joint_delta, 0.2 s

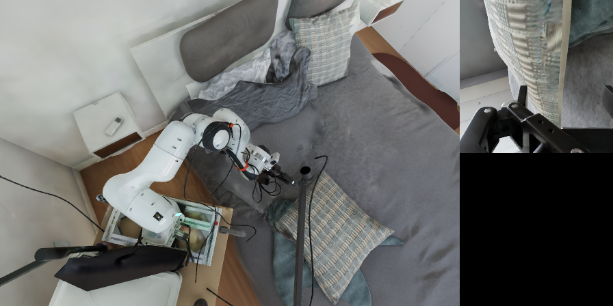R joints -19 74 -31 -95 -86 141 86, 289 -597 147, -32 -88 -35, 27 26 -93, 79. Camera -40 -313 1373, 34 7 -94, 20 -98 0

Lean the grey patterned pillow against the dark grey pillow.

R500500500500501500499499
